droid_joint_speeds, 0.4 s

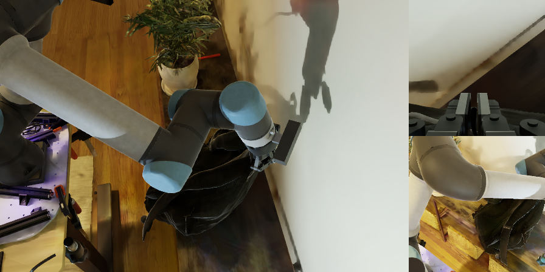R joints -213 -61 88 -134 -74 11, 717 -221 652, 39 7 -92, -59 -74 -31, 5. Camera 469 -583 1333, 11 56 -82, 98 -20 0

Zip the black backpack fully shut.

[-0.01, 0.00, 0.01, 0.00, 0.00, -0.01, 1.00]
